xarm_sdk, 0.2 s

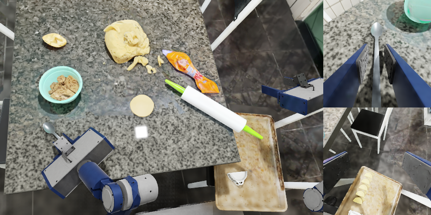R 561 -291 62, 63 16 -76, 25 -97 0, 84. L 460 387 25, 55 45 -70, 64 -77 1, 24. Camera 290 222 695, 34 -18 -92, -15 -98 13
right.set_servo_cartesian([560.7, -291.3, 62.2, 179.7, -40.3, 14.8])
right.set_gripper_position(831)
left.set_servo_cartesian([460.3, 387.4, 24.7, 179.5, -45.3, 40.1])
left.set_gripper_position(236)

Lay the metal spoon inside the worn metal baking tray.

right.set_servo_cartesian([561.9, -292.2, 63.9, 179.4, -40.4, 14.8])
right.set_gripper_position(827)
left.set_servo_cartesian([461.3, 387.4, 21.7, 179.6, -45.3, 40.0])
left.set_gripper_position(199)
